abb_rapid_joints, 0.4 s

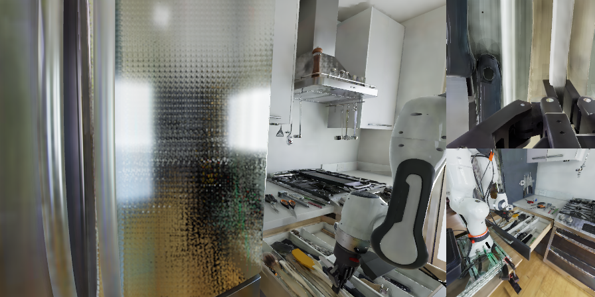R joints 20 8 2 -166 -4 183 21, 339 152 -90, 12 6 -99, -7 100 5, 12. Camera -46 730 429, 93 -35 -9, -35 -94 3
MoveAbsJ [20.3,8.2,2.5,-165.6,-3.7,182.8,21.3], vmax, fine, tool0;
g_MoveTo 11.9;

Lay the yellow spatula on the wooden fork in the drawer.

MoveAbsJ [19.7,7.7,2.8,-165.7,-3.9,182.5,21.2], vmax, fine, tool0;
g_MoveTo 0.2;
